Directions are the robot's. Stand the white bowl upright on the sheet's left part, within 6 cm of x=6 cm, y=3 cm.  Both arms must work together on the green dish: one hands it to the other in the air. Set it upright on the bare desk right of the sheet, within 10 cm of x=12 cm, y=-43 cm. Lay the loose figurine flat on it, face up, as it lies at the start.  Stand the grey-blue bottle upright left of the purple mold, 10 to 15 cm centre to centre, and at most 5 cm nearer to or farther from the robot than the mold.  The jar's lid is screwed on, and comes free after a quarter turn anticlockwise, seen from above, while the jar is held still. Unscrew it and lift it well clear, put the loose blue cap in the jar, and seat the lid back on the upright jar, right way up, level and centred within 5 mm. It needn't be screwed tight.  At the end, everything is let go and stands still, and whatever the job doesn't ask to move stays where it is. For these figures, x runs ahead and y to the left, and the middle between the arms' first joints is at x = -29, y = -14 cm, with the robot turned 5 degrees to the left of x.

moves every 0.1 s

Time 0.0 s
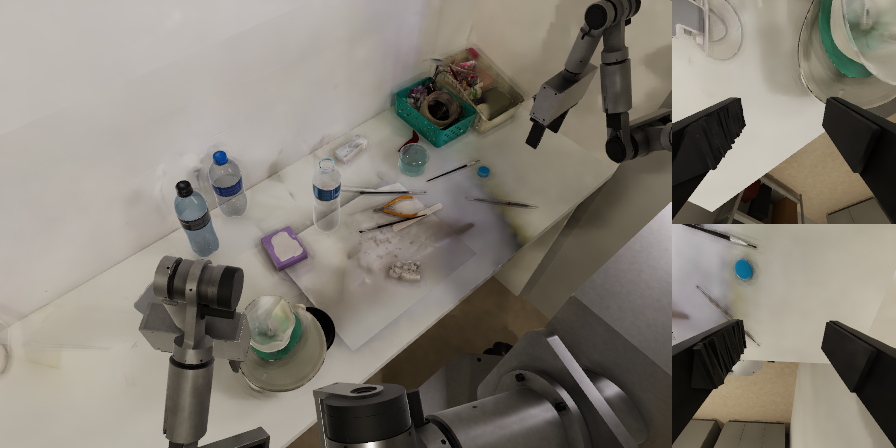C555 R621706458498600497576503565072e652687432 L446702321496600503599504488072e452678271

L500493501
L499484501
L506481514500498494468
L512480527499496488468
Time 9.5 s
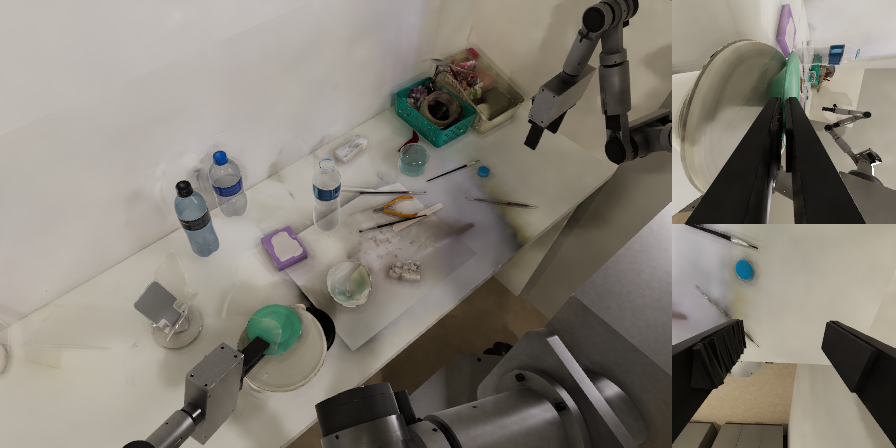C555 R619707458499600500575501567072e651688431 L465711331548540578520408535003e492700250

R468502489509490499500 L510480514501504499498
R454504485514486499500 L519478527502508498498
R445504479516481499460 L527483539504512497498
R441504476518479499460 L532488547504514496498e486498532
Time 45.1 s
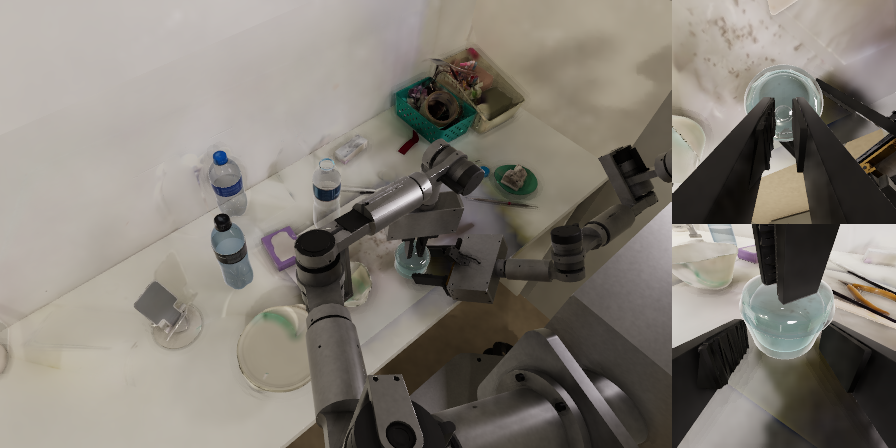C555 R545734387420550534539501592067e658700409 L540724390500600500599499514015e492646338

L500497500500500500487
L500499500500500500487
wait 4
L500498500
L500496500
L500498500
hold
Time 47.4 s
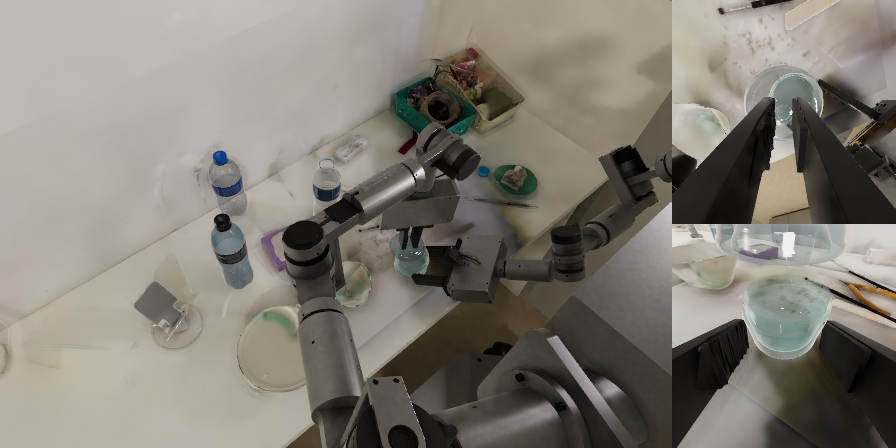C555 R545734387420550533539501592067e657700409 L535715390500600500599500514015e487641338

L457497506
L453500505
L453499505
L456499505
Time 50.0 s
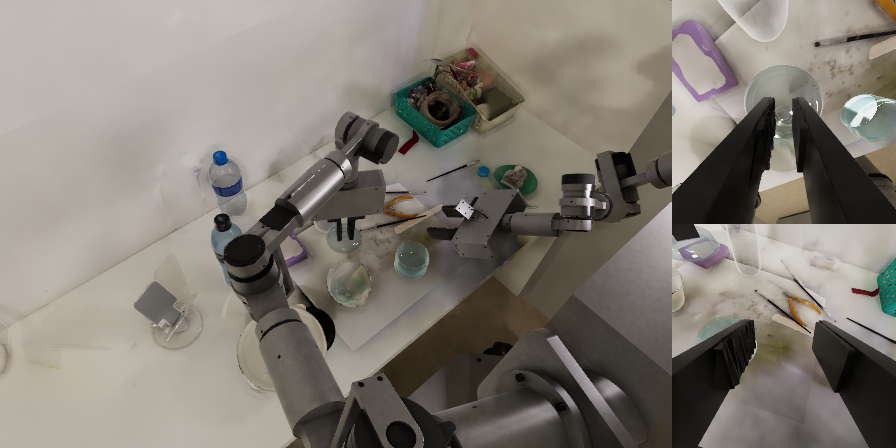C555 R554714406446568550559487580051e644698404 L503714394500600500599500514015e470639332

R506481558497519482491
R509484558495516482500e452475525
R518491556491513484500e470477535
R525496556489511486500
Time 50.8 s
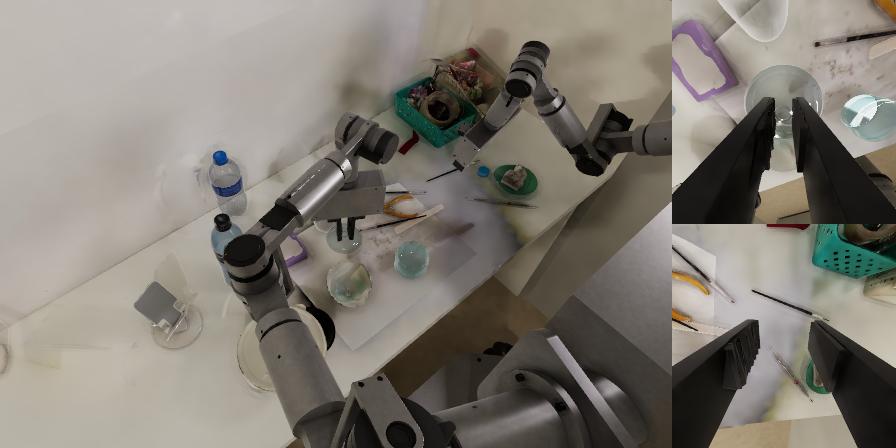C555 R578715449494596526571486569046e635687425 L503714394500600500599500514015e470639332

R544522532480501496500
R541521526481500497500
R530515519487500498500
R519509512492500499500
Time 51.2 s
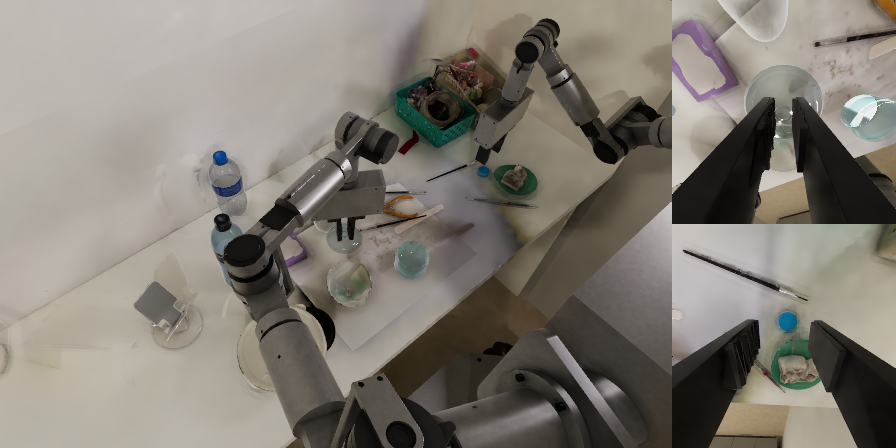C555 R593722459498600502570500571046e645687432 L503714394500600500599500514015e470639332

R509504505496500499500
R503501502
hold
hold
R499509499
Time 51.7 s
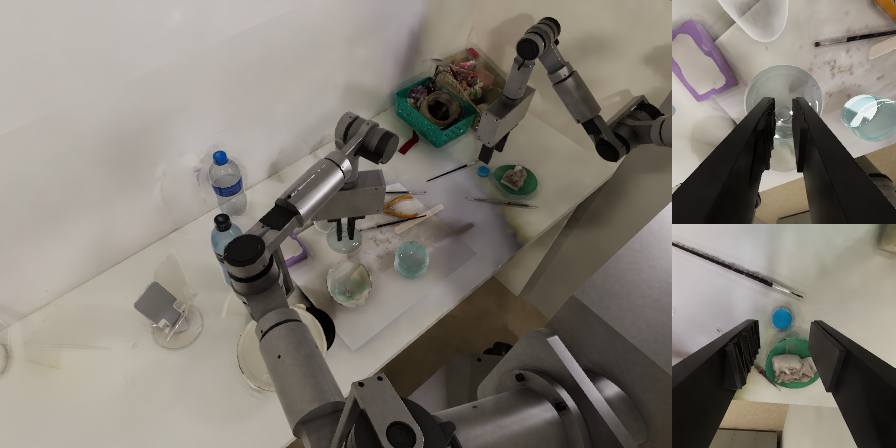C555 R594724460499600500570501571046e647687433 L503714394500600500599500514015e470639332

R498519499
R499526498
R499529498
R500525498
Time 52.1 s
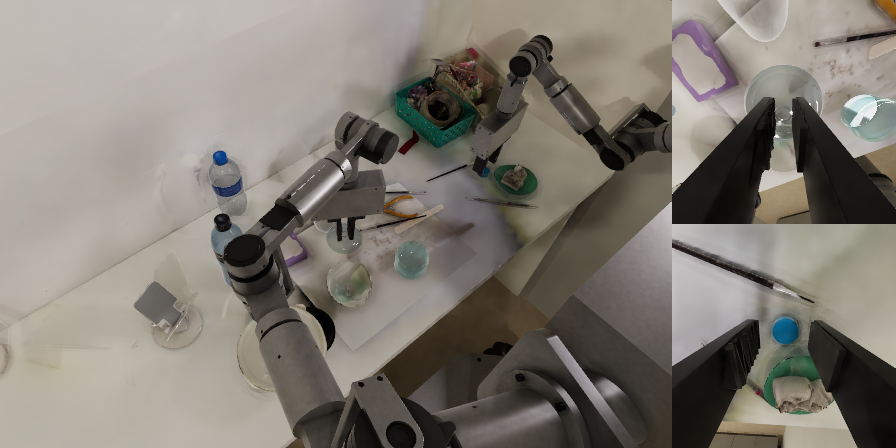C555 R593734460498600500571501571046e649689429 L503714394500600500599500514015e470639332

R501520499
R501510500500500500476
R501503499499500500476
R500500500500500500493
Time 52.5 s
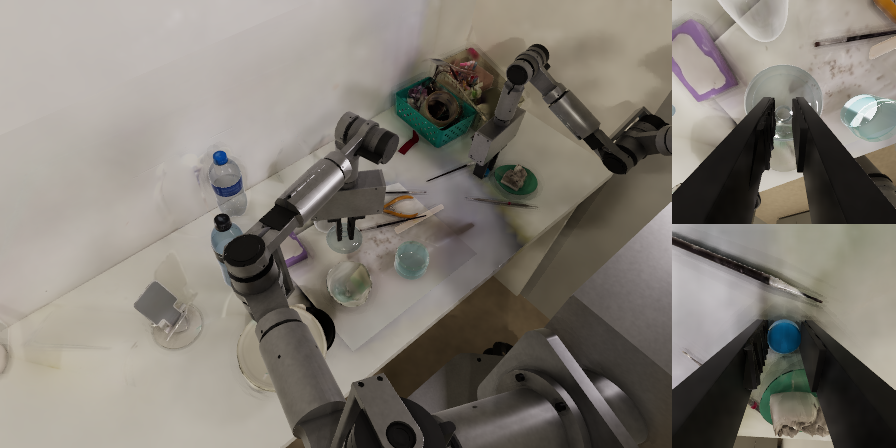C555 R594738460499600500571501571029e650690428 L503714394500600500599500514015e470639332

R500500500500500500493
R500500500500500500493
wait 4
R500492500
R499484499
R491475489500497501490
R484469479501495502490
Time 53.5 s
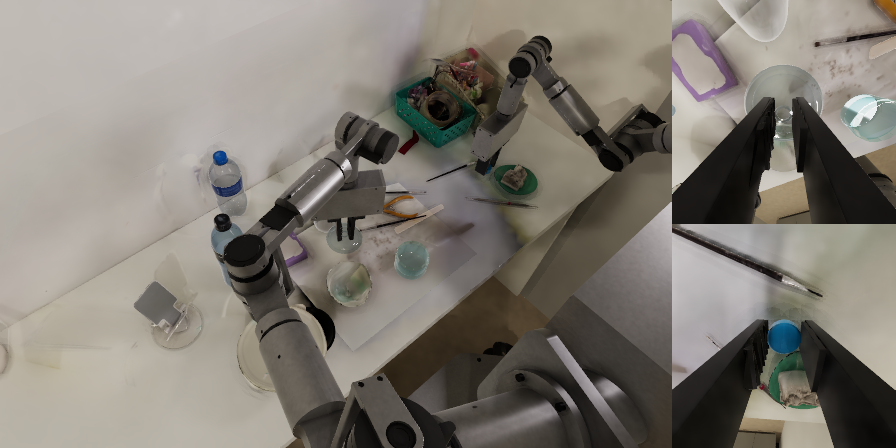C555 R592730456499600499569501573029e647689428 L503714394500600500599500514015e470639332

R474476467502492503504
R466486455502490503500
R464489451502490503490
R464490452501489503490
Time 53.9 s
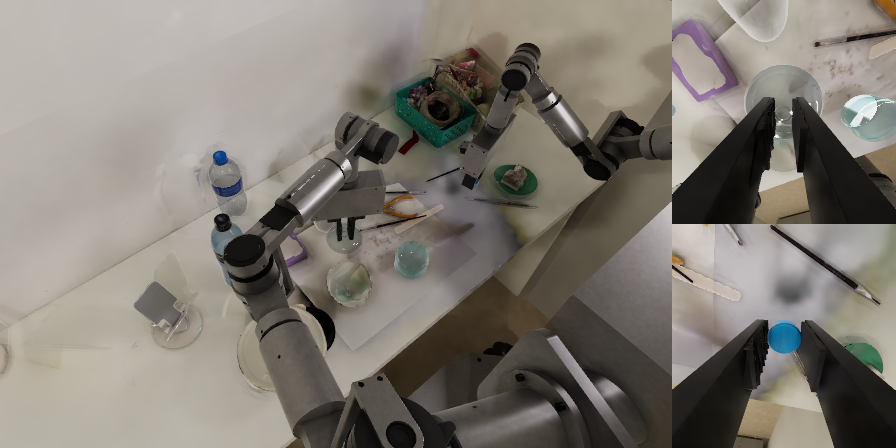C555 R578724437494600501557502582029e637690422 L503714394500600500599500514015e470639332

R464491451501489503504
R465492450502489503500
R465494450502489504490
R464495451502489504490
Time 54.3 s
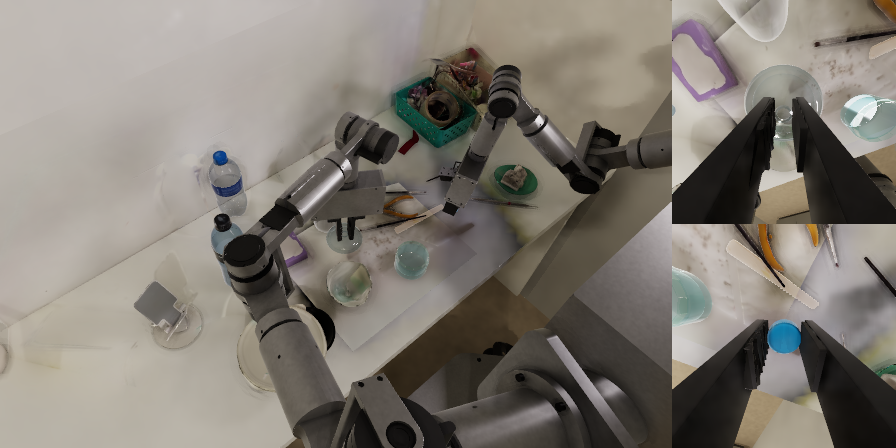C555 R563721416489599503543502590029e626689412 L503714394500600500599500514015e470639332

R464496450502489503504
R464496450501489503500
R468497454501490502490
R472498459501492502490e481489491
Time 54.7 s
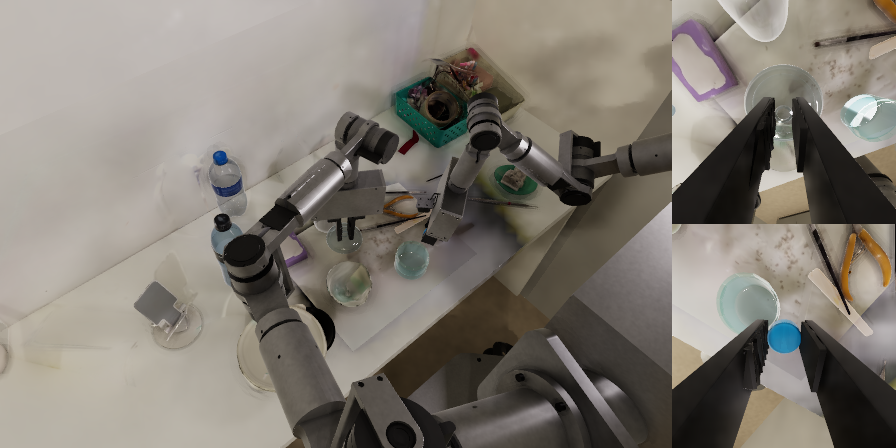C555 R548720395484599503528502596029e617686402 L503714394500600500599500514015e470639332

R480499470501494502504e486491499
R488498483501496501500
R494499492501498501490
R499500498
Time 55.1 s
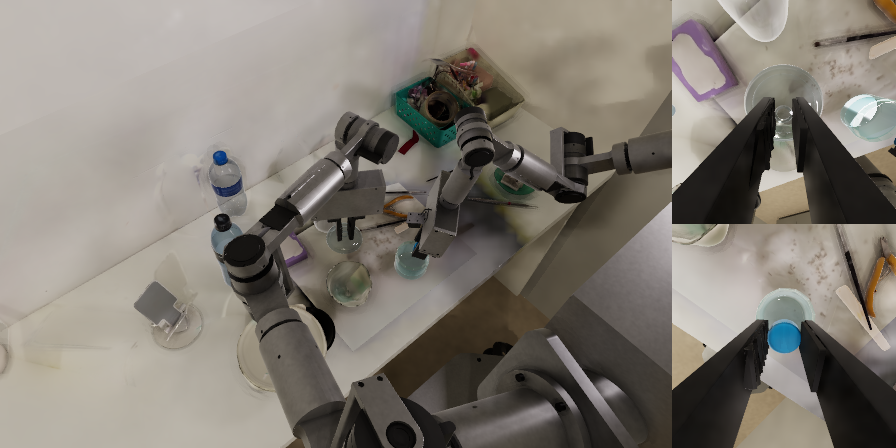C555 R543719388483598503523501597029e613683401 L503714394500600500599500514015e470639332

R501501500500500499504
hold
R499499500500500500490
hold
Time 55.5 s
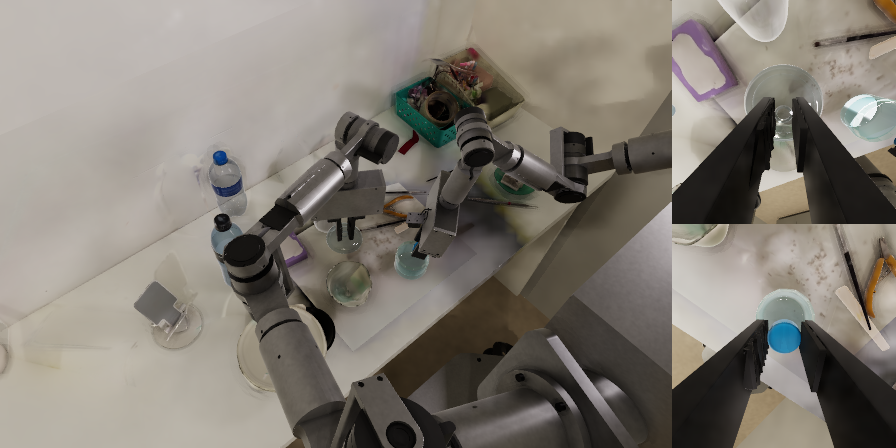C555 R543719388483598503523501597029e613683401 L503714394500600500599500514015e470639332

R500500500500500500504
R496507501
R492514503500500500490
R494519503
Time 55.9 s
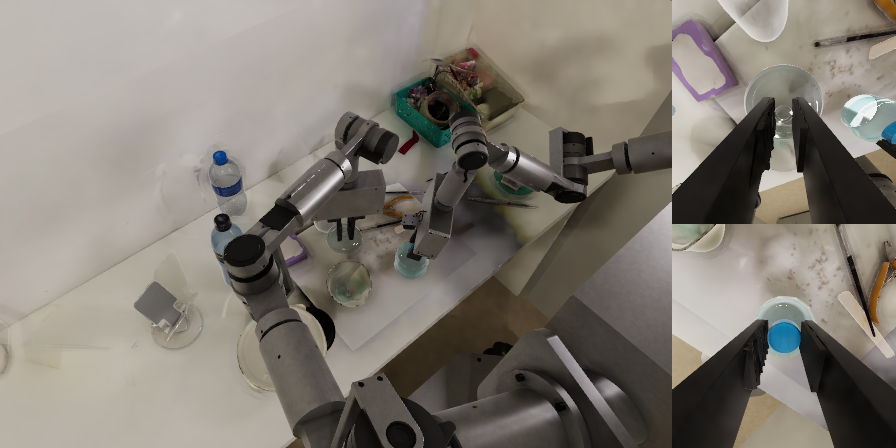C555 R541723389482598503524501597029e613683402 L503714394500600500599500514015e470639332

R497522502500500500504e505503508
R499520501e505502510
R499518501500500499490
R500509500500500500514
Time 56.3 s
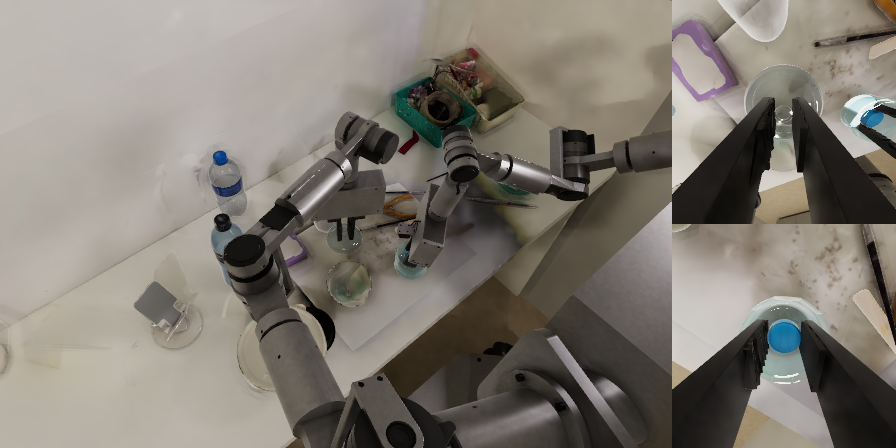C555 R540731389482598503523501597034e615684404 L503714394500600500599500514015e470639332

R500502500500500500505
R500500500500500500495
hold
hold
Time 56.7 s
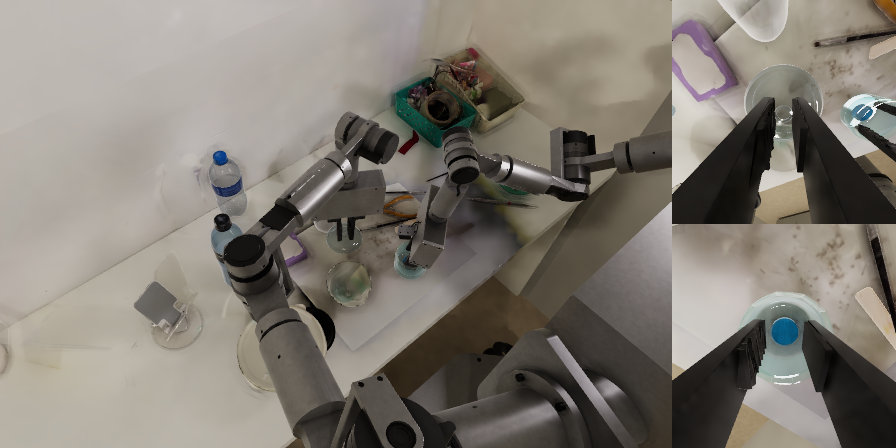C555 R540731389482598503523501597034e615685403 L503714394500600500599500514015e470639332

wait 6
R500491500
R500482500
R506478495505501509500
R514477491510501517500
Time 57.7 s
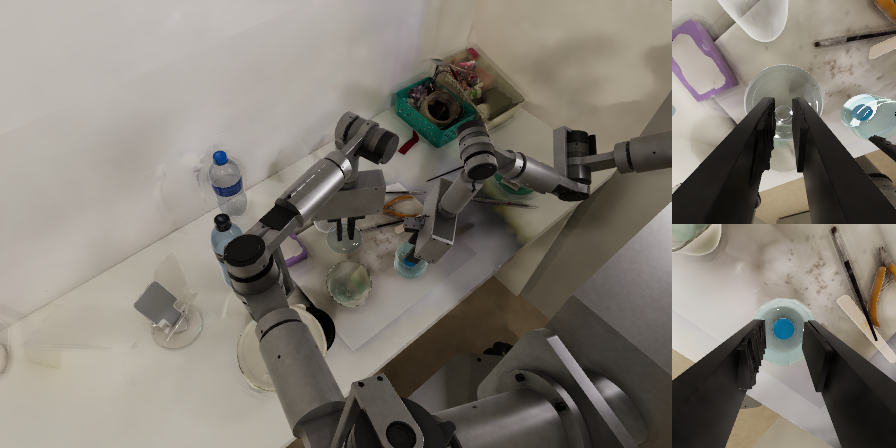C555 R542723388473596509524498597034e619687404 L503714394500600500599500514015e470639332

R522490488513502523500e544526508
R525502487514503528500e558529511
R526508489511503529538
R525511492507505529538
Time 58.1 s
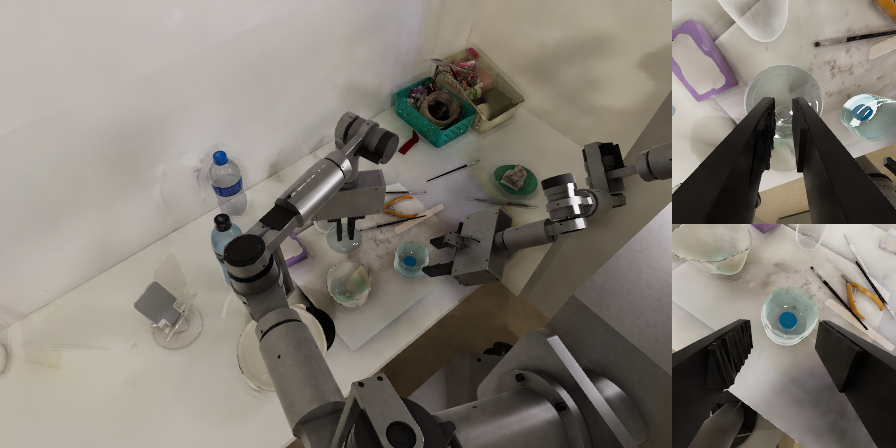C555 R550722384436572527533494594066e642697407 L503714394500600500599500514015e470639332

R519513497505505527513
R513516499503505525500
R501517503502503513500
R490514508
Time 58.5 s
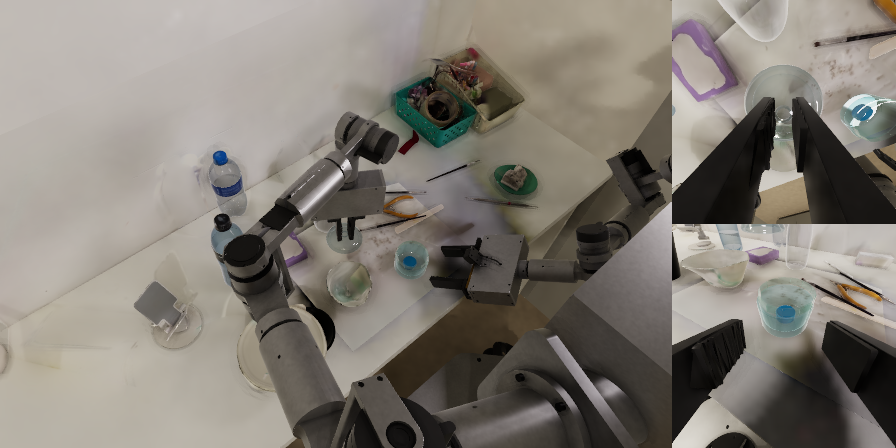C555 R553729384421551533539500592073e661701408 L503714394500600500599500514015e470639332

R491506505e504501496
R498501501e508502494
hold
hold
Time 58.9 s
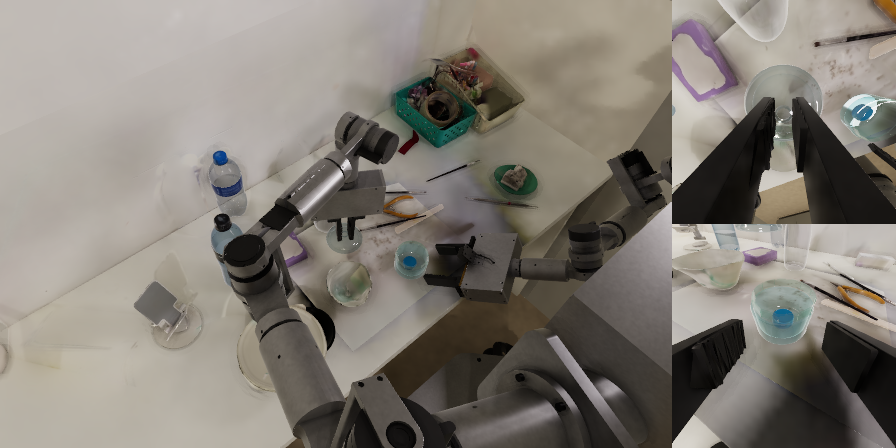C555 R551730385421550534539500592073e661701408 L503714394500600500599500514015e470639332

hold
R493504502 L508500499
R485508504 L516501498
R484509506 L528502496
R485509507e496500498 L539503495
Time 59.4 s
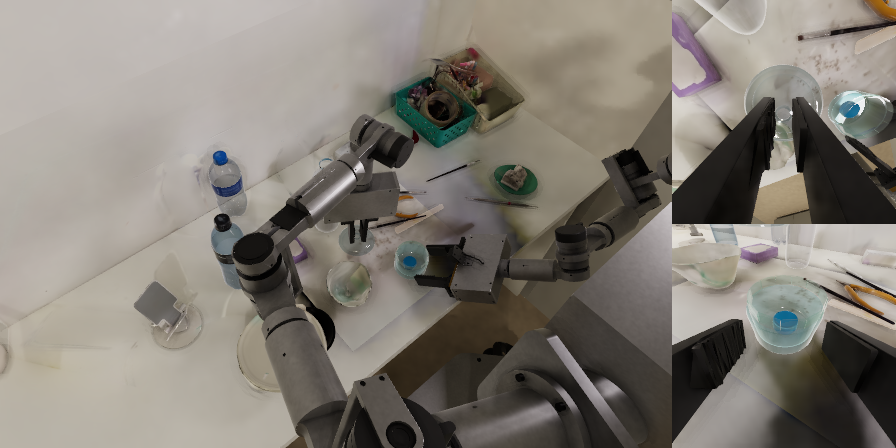C555 R546733387420550534539500592073e659701408 L512715393500600500599500515015e474640333

R492505504500500501460e500501496 L545503495
R499501501500500501460 L546503495
R500500500500500500460 L544503495
R500500500500500500460 L544503494
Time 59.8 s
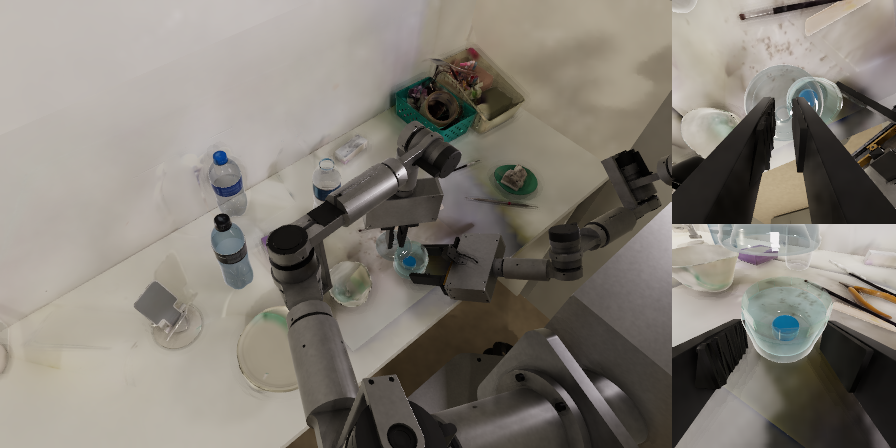C555 R544733387420550534539500592069e659701407 L531716390501600500599499514015e484641337

R500500500500500500460 L532502496
L522501497
L510501499
L502500500
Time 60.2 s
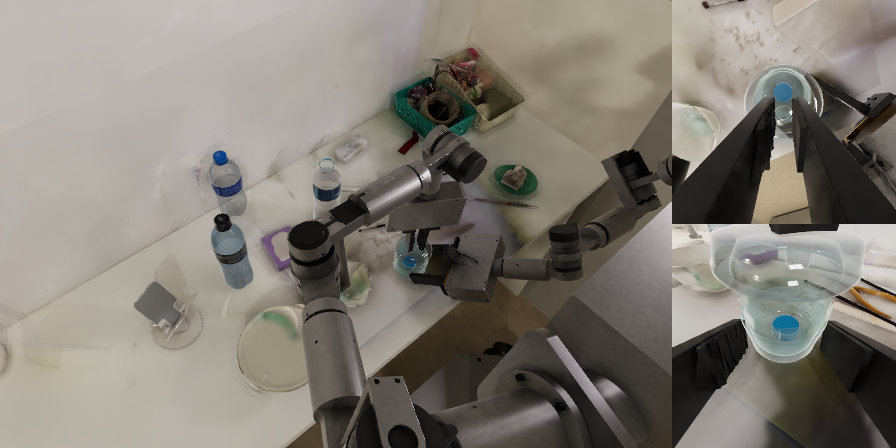C555 R544733387420550534539500592069e659701407 L540716389501600500599499513015e490642339

hold
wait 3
L500506500
L500512501
L500513501
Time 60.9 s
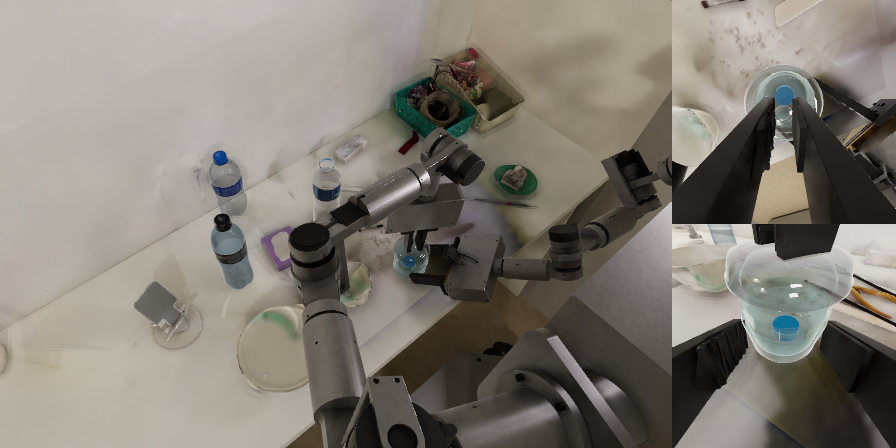C555 R544733387420550534539500592069e659701407 L539719390501600500599499514015e491643339

L500513500
L500510500
L500508499
L499507499e499496501
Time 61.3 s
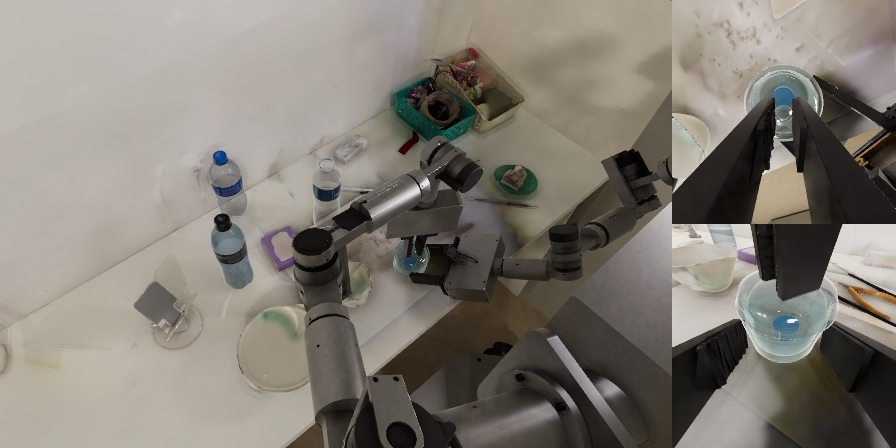C555 R544733388420550534539500592069e659701407 L539724390501600500599499514015e491645338

L499507500e499494501
L499503501
hold
hold
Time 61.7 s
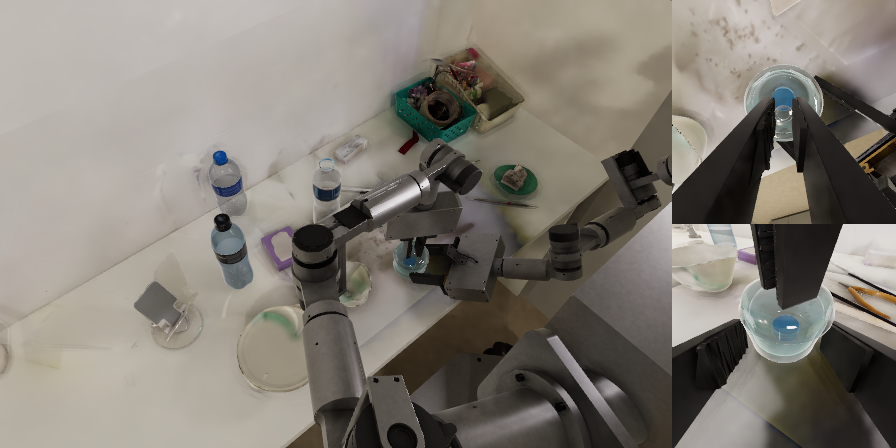C555 R544733388420550534539500592069e659701407 L539724390501600500599499514015e491643339

hold
L500500500500504500490
L500500499500508500490
L500500500500515500490
L500500500500521500490
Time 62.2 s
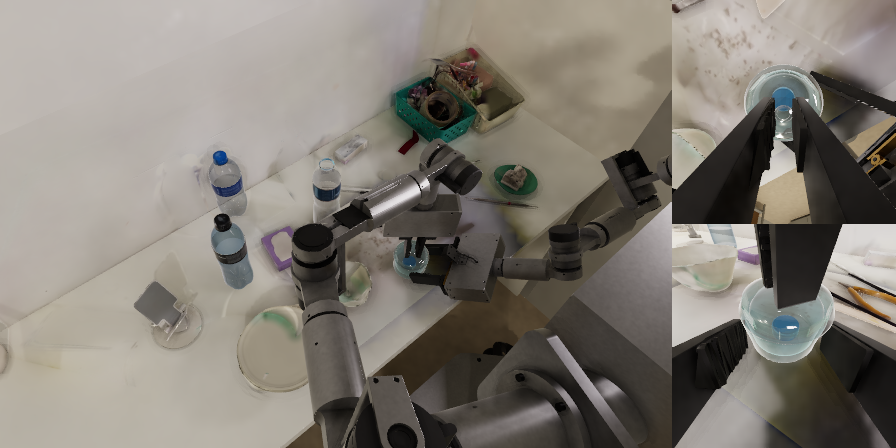C555 R544733388420550534539500592069e659701407 L540724390501600500600499496015e491643339

L500500500500524500490
L500500500500526500490
L500500500500525500490
L499501500499522500490
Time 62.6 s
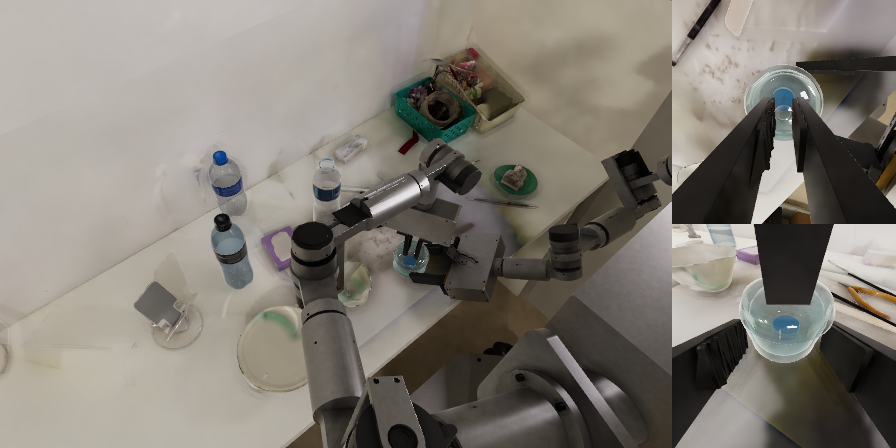C555 R544733388420550534539500592069e659701407 L540724390501600500591499458015e491642339

L500500500500515500490
L500500500500510500490
L500500499500505500517
L500500499500501500517e499495501
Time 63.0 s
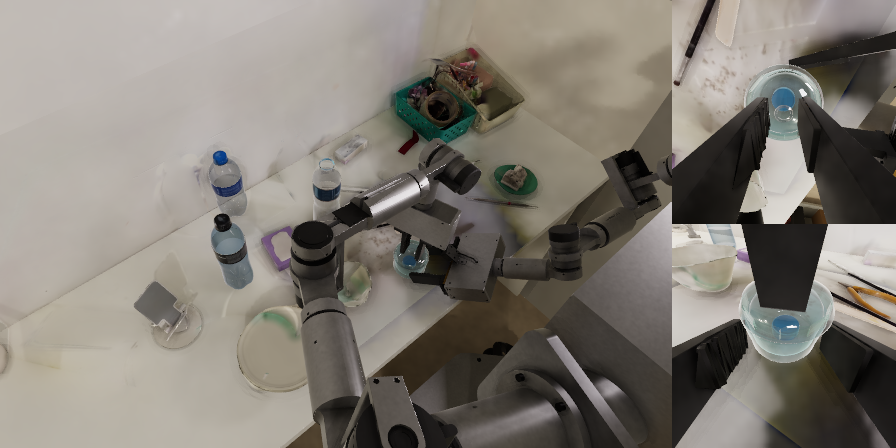C555 R544733388420550534539500592069e659701407 L540724390501600500585499447029e491642339

L500500500500500500505e500495501
hold
hold
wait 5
L500493500
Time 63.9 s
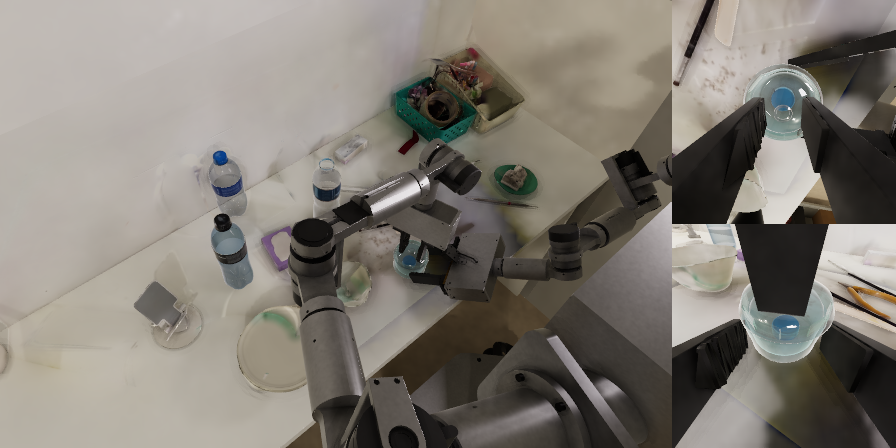C555 R544733388420550534539500592069e659701407 L539724390501600500585499447032e491640339

L500487500
L497476499
L496466497
L482469486
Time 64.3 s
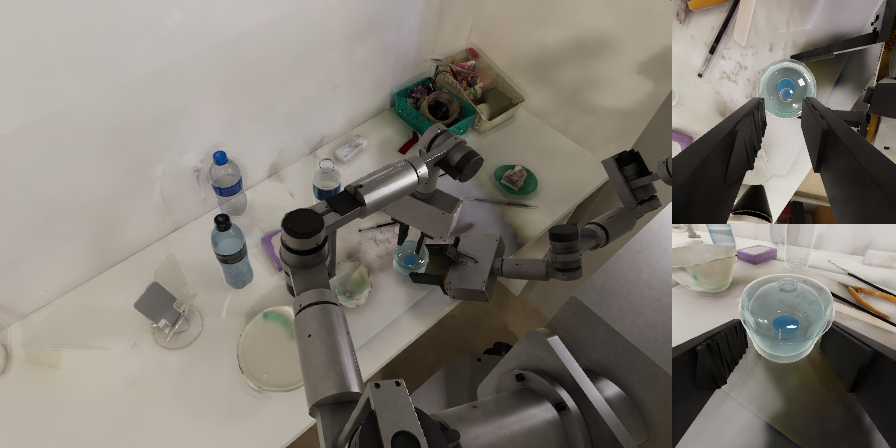C555 R544733388420550534539500592069e658701407 L537713388501600500585499447032e486635339

L469475475
R500491501 L466481475
R500483502 L470486477
R502483522500506500490 L479492483
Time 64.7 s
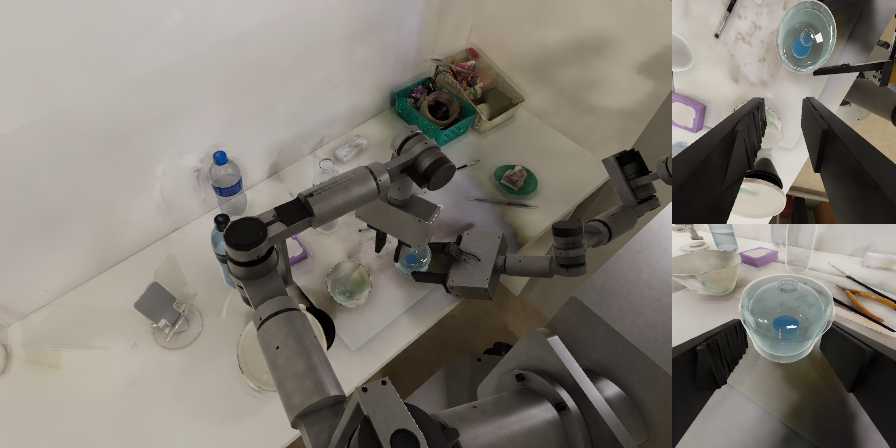C555 R545730389421551535541501591069e658701407 L524706378500600500585500447032e470632333

R503485542500511500490e502499501 L486495490
R504492555500514500490 L493497495
R505498563500516500490
R505500565500517500490
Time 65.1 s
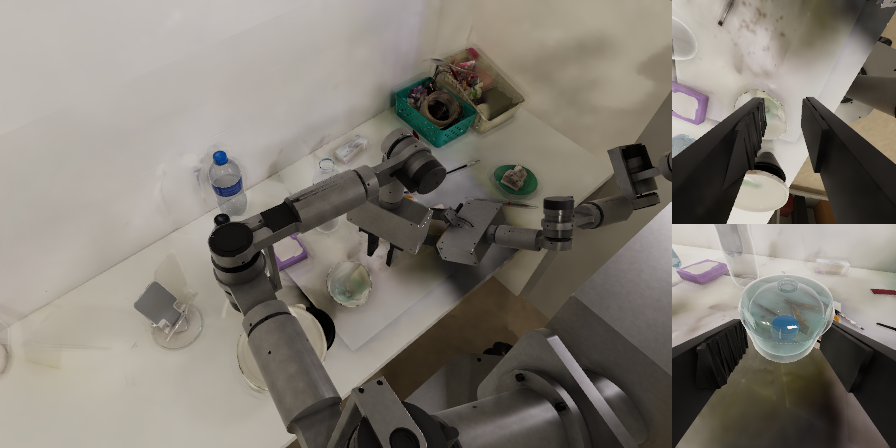C555 R547727413431551551559500580068e659700410 L521705376500600500585500447032e467632331

R505500564500517500490
R505499564500516500490
R505499565500516500490
R505499564500517500490
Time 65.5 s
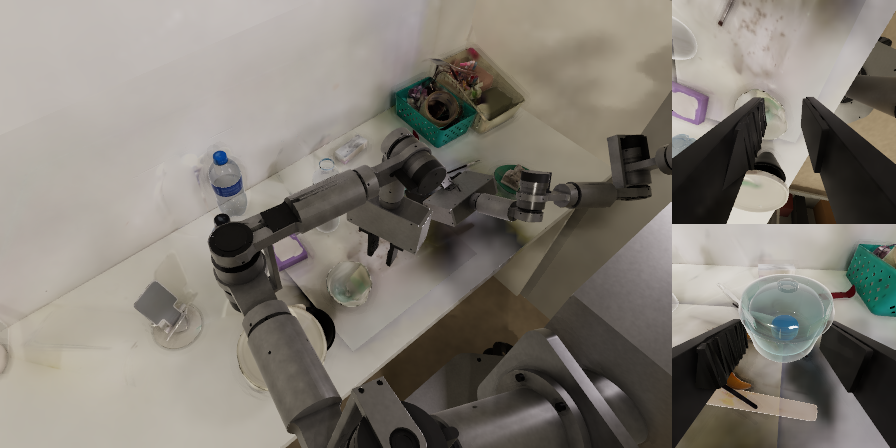C555 R549727441446551567578500563068e655698414 L521705376500600500585500447032e467632331

R505499563500516501490
R504508548501512501490
R503517534501509500490
R501518516500504499490
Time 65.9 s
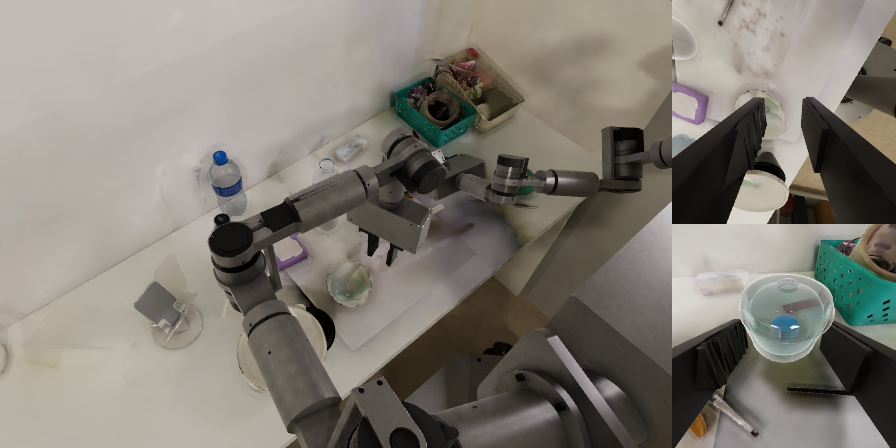C555 R551732461458550576587500549068e652697417 L521705376500600500585500447032e467632331

R500516503
R500509500500500500514
R501502500500500500505e501502495
hold
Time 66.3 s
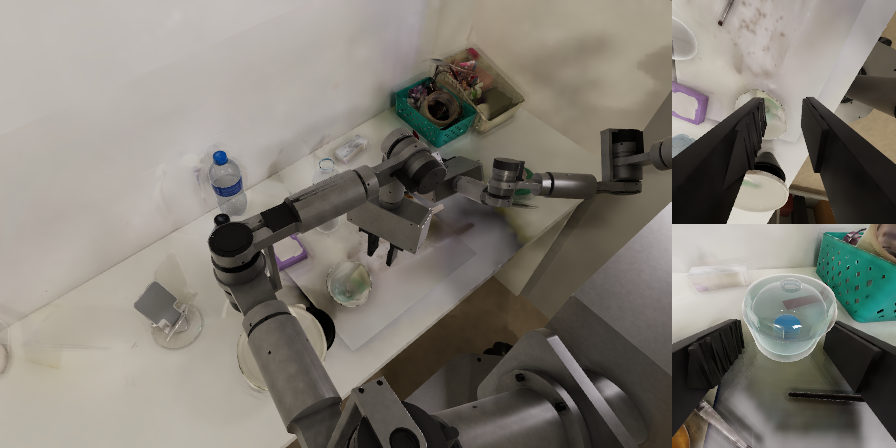C555 R550734461458550576587500549075e651697416 L521705376500600500585500447032e467632331

hold
hold
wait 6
R503498494
R505496489
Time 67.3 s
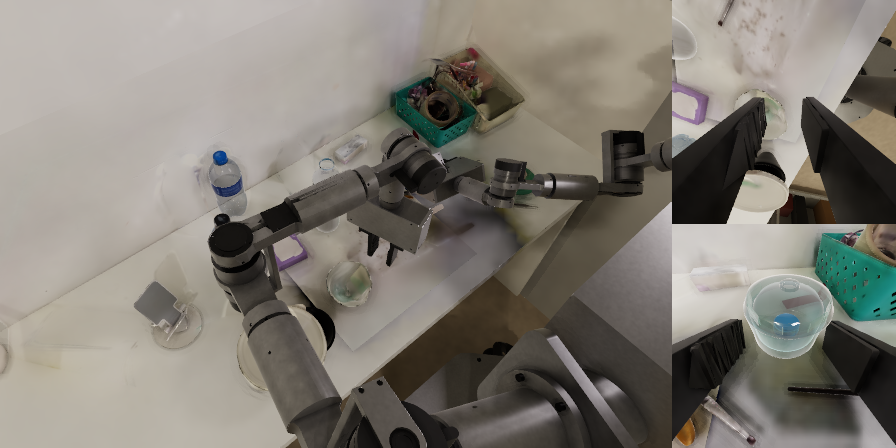C555 R551733460458550576588501548074e652697415 L521705376500600500585500447032e467632331

R509491481
R513486476
R511478478
R509471482
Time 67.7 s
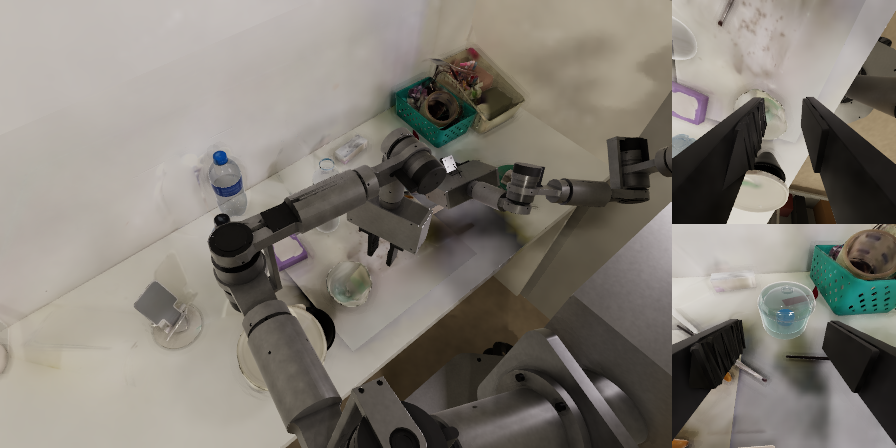C555 R556725450458550576587500549074e655699412 L521705376500600500585500447032e467632331

R507478488
R504485492
R501493496
R500498499
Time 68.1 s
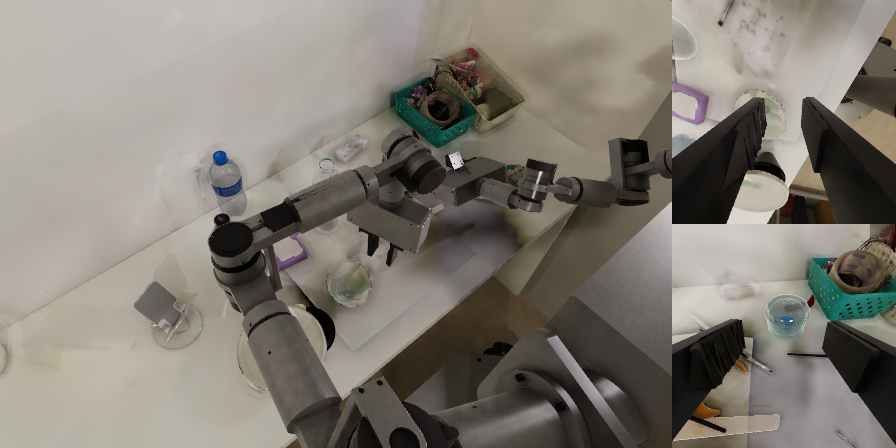C555 R557720447457550575587501549074e654699411 L521705376500600500585500447032e467632331

hold
hold
hold
hold
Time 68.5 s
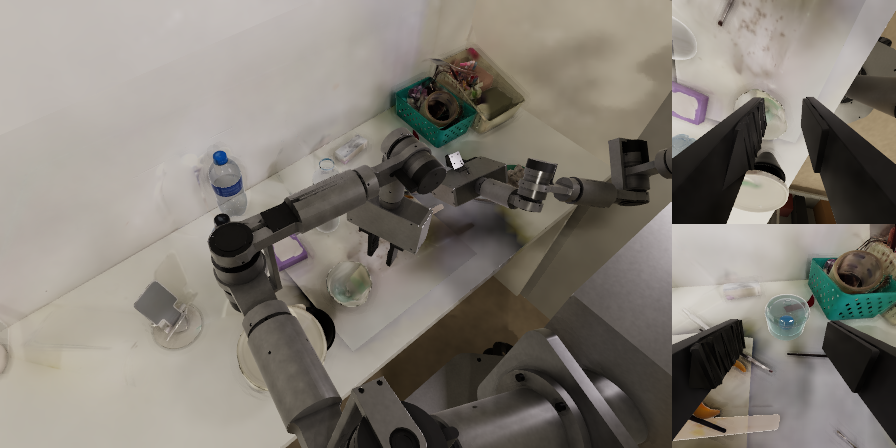C555 R557720447457550575587501549074e654699411 L521705376500600500585500447032e467632331

hold
hold
hold
hold
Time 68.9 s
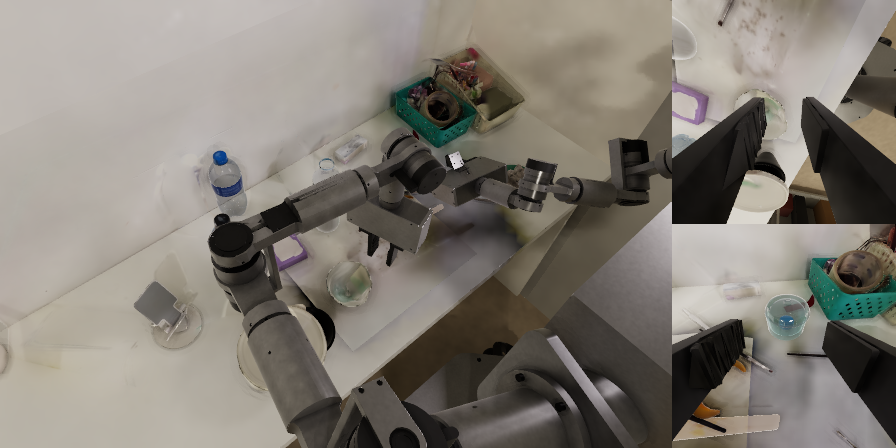C555 R557720447457550575587501549074e654699411 L521705376500600500585500447032e467632331

hold
hold
hold
hold
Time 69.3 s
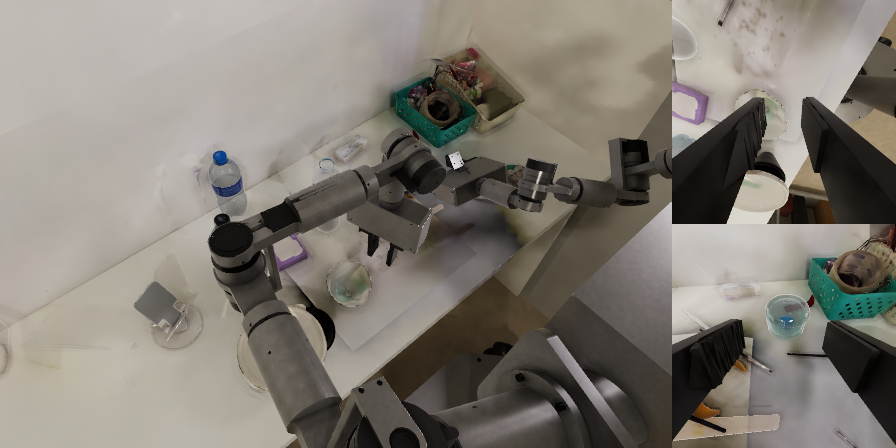C555 R557720447457550575587501549074e654699411 L521705376500600500585500447032e467632331

done
